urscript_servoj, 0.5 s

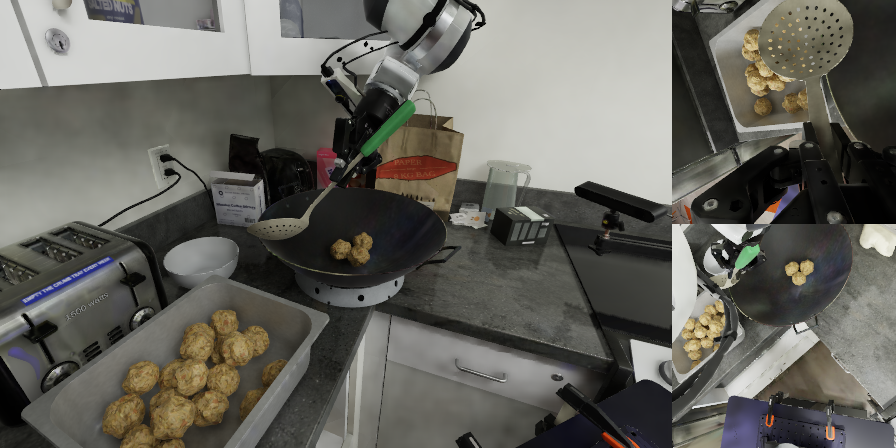R joints -20 15 17 -107 34 100 146, 544 110 299, -23 64 -73, 19 -71 -68, 17. Camera 47 362 492, 80 -39 -46, -44 -90 1
servoj([-0.3536, 0.2604, 0.2901, -1.8710, 0.6012, 1.7378, 2.5474])
rq_move(206)

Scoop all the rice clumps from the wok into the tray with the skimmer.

servoj([-0.3092, 0.2770, 0.2381, -1.8071, 0.2422, 1.8337, 2.5797])
rq_move(255)
